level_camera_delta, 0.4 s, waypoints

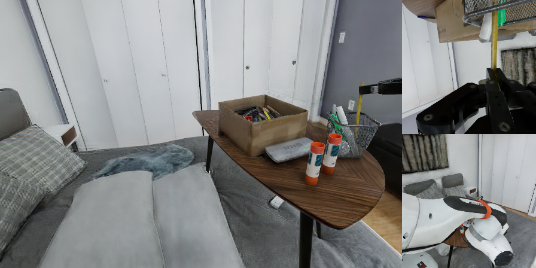R 420 154 550, -82 23 53, -56 -11 -82, 6. Camera 335, -3 42 91, 100 6 0

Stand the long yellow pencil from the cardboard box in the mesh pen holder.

R502516507501498500494
